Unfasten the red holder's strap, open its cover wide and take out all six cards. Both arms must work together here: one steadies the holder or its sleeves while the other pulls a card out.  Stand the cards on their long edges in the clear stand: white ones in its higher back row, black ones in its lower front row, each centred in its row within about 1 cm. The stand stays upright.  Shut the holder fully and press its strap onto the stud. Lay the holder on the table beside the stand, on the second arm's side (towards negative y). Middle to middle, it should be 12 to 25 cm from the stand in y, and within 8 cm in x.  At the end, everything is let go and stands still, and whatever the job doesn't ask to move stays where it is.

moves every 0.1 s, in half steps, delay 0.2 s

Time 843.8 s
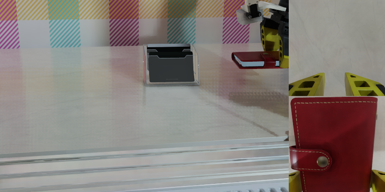C517 R562542436478597510495489599075 L428516393510588545492546412023

R496534499487500506500
R494534497487500506500
R495536495487500506500
R492538497487500506500
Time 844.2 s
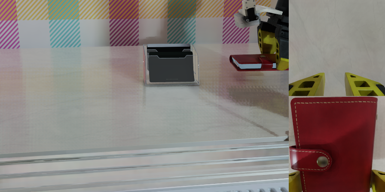C517 R562544439478597508495490599075 L428516393510588545492546412023

R493540493489502507500
R493538493489502507500
R493536491491502507500
R493538489489502507500
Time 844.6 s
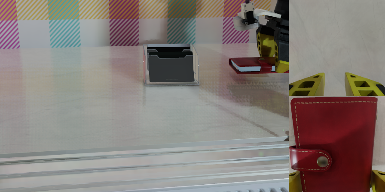C517 R562546440478597507494491599075 L428516393510588545492546412023

R493536489489502507500
R494536485489502507500
R494534485489502507500
R494532485489502507500
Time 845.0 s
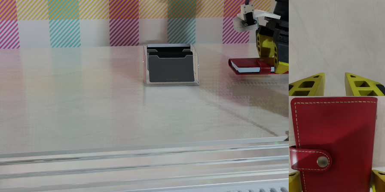C517 R562546440478597508494491599075 L428516393510588545492546412023

R494532483489502507500
R496528483489502507500
R498520486491502505500
R498512488494500503500
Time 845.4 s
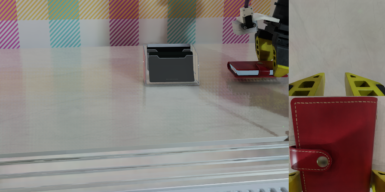C517 R562549440477597506495493600075 L428516393510588545492546412023

R499506492
R499502494
hold
hold
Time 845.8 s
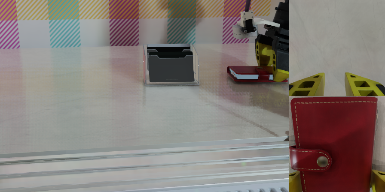C517 R561550439475597504495495600075 L428516393510588545492546412023

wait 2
R500502498
R500504498
R500506498
R500506498
R500506498
R500504498
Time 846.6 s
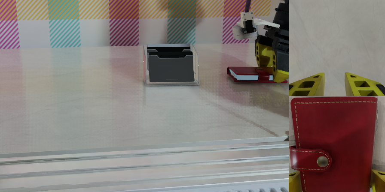C517 R561551439475597503495496600075 L428516393510588545492546412023

R500504498
R500506498
R500504498
R500504498
R500504498
R500504498
R500504498500500498519
R500502498500500498519
R502502498500500498512
R503502494
R503502494
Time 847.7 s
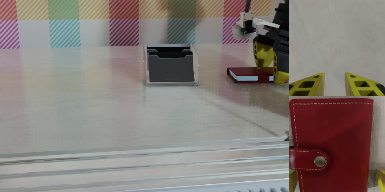C517 R561551439474597504495494600092 L428516393510588545492546412023

R503502494
R503502494
R503502494
R503502494
R503502494
R501492494
R503480494
R507452495
R511426495
R518400501
R525382512
R529374510506502499500
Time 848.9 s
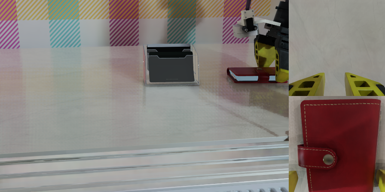C517 R562548438475597500495499600092 L428516393510588545492546412023

R530374504506500499500
R521404495
R512430490
R504448488
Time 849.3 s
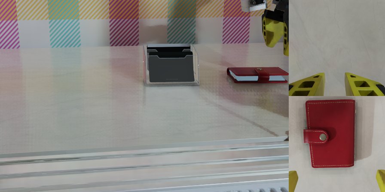C517 R566535441474597502496497600092 L428516393510588545492546412023

R503454496
R502454502508500497500
R501454504508500497500
R503458505508500497500
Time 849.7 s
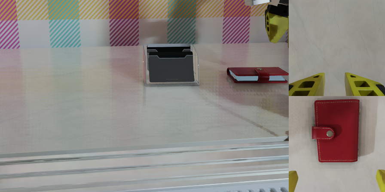C517 R566534439474597499495500600092 L428516393510588545492546412023

R503470505506500497500
R502490500
hold
R502506500
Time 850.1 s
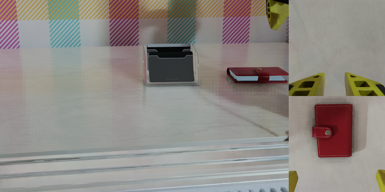C517 R566528440474597503495495600092 L428516393510588545492546412023

R504506501
R502504500
R502504500
R500504500
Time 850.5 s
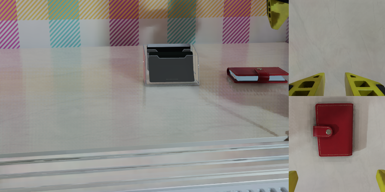C517 R566528439475597503495495600092 L428516393510588545492546412023

R500504500
hold
hold
hold
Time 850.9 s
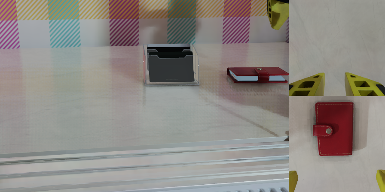C517 R567528439475597503495495600092 L428516393510588545492546412023

hold
hold
hold
hold
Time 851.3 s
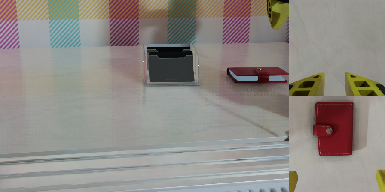C517 R567528439475597503495495600092 L428516393510588545492546412023

hold
hold
hold
hold
